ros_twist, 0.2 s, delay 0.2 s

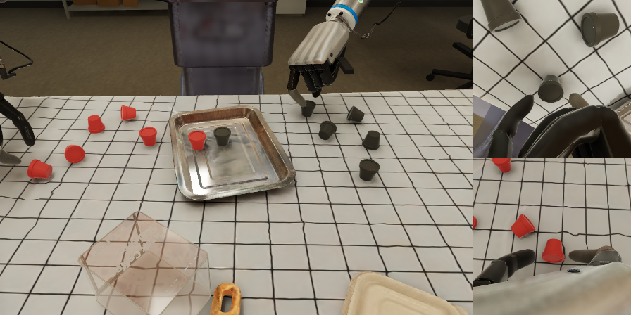R 453 -291 51, -2 64 -77, 100 3 0, 38, tips 0 94 120, -10 128 143, -23 81 103, -33 82 79, -50 83 72. L 258 182 41, -17 -19 -97, 74 -67 0, 39, tips 17 90 122, 37 122 142, 35 78 87, 45 82 71, 57 85 57. Camera 863 31 362, -79 1 -62, 0 100 1

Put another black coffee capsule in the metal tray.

right_twist: {linear: {x: 0.000, y: 0.000, z: 0.000}, angular: {x: 0.00, y: 0.00, z: 0.00}}
right_gripper: {position: 0.045}
right_thumb: {thumb_x: 0.000, thumb_y: 0.000, thumb_z: 0.000}
right_index: {index_x: 0.000, index_y: 0.000, index_z: 0.000}
right_middle: {middle_x: 0.000, middle_y: 0.000, middle_z: 0.000}
right_ring: {ring_x: 0.000, ring_y: 0.000, ring_z: 0.000}
right_little: {little_x: 0.000, little_y: 0.000, little_z: 0.000}
left_twist: {linear: {x: -0.002, y: -0.002, z: -0.009}, angular: {x: -0.01, y: 0.00, z: -0.03}}
left_gripper: {position: 0.025}
left_thumb: {thumb_x: -0.007, thumb_y: 0.013, thumb_z: -0.020}
left_index: {index_x: 0.001, index_y: -0.019, index_z: -0.006}
left_middle: {middle_x: 0.000, middle_y: 0.000, middle_z: 0.000}
left_ring: {ring_x: 0.000, ring_y: 0.000, ring_z: 0.000}
left_little: {little_x: 0.000, little_y: 0.000, little_z: 0.000}
